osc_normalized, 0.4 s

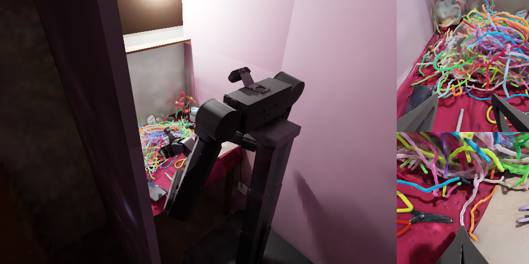R 421 -39 52, 49 30 -82, 50 -86 -2, 0. L 369 204 171, 82 20 -54, 22 -97 -2, 69. Camera -491 696 944, 63 -53 -56, -64 -77 0

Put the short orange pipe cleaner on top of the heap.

[-0.006, -0.005, -0.007, 0.002, 0.003, -0.001, 0.99, 0.000, 0.000, 0.000, 0.000, 0.000, 0.000, -0.40]
